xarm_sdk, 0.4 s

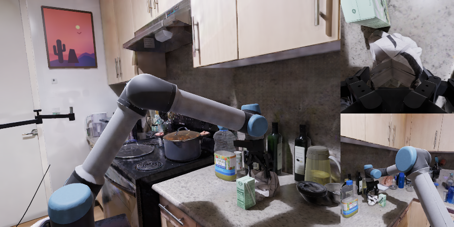R 726 -23 85, -1 -14 -99, 6 99 -14, 85. Camera 30 -668 473, 42 90 -11, 90 -42 -7
arm.set_servo_cartesian([726.0, -22.5, 85.4, -172.2, 0.0, 176.3])
arm.set_gripper_position(849)

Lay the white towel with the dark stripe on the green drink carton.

arm.set_servo_cartesian([725.3, -24.5, 79.3, -172.2, -0.1, 176.4])
arm.set_gripper_position(850)
